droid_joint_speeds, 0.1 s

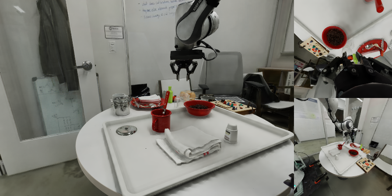R joints 6 30 -9 -101 -15 146 52, 726 -53 205, 26 -22 -94, 66 75 0, 38. Camera 127 481 319, 85 -45 -26, -47 -88 -3

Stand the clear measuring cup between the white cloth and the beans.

[-0.50, 0.37, 0.32, 0.59, 0.41, -0.39, -0.81, 0.55]
